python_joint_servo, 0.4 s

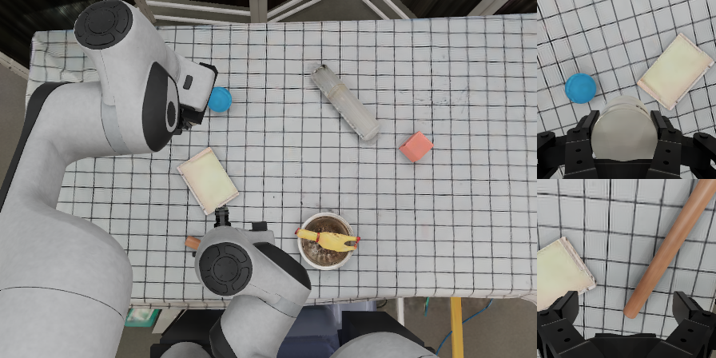R joints -2 8 52 -141 -10 153 100, 314 156 146, 6 12 -99, -100 -7 -7, 82. L joints -6 8 4 -116 -8 123 65, 569 216 245, -3 -10 -99, -96 29 0, 44. Camera 359 60 1004, 10 0 -99, 1 -100 0
right.servo_j([-0.029, 0.147, 0.916, -2.457, -0.181, 2.670, 1.738])
right.gripper.move(0.082)
left.servo_j([-0.097, 0.142, 0.072, -2.033, -0.137, 2.141, 1.129])
left.gripper.move(0.044)

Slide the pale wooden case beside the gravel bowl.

right.servo_j([0.263, 0.673, 0.715, -1.795, -0.546, 2.271, 1.493])
left.servo_j([-0.034, 0.168, 0.109, -1.821, -0.143, 1.939, 1.236])
left.gripper.move(0.004)
